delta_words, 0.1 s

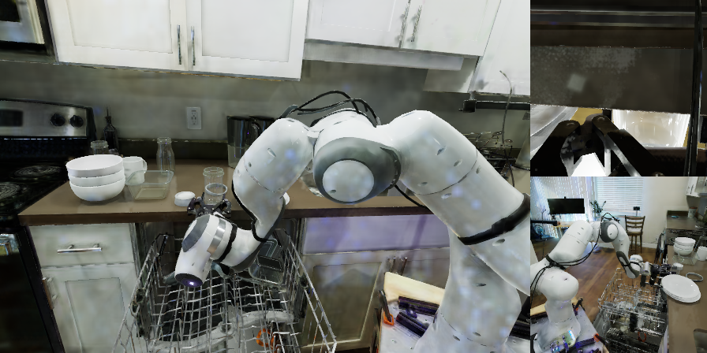R -159 384 831, 0 -22 98, -100 -4 -1, 64. Camera 419, 2 34 94, 100 -6 0

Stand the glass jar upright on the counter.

R right 0 tipaway 0 close 34
